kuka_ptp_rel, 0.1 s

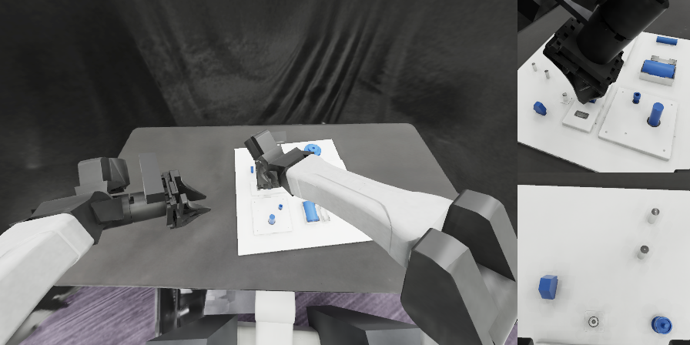R joints 33 125 97 -28 15 25, 447 12 35, 58 8 -81, 9 -100 -3, 27. L joints 11 89 61 -35 61 61, 344 182 130, 37 -82 -43, -91 -41 0, 35. Camera 157 37 547, 54 1 -84, -4 -100 -4

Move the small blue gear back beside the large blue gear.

R: PTP_REL {A1 -0.06, A2 0.07, A3 0.09, A4 -0.14, A5 -0.10, A6 0.00}
R: GRIP(27.4)
L: GRIP(35.0)
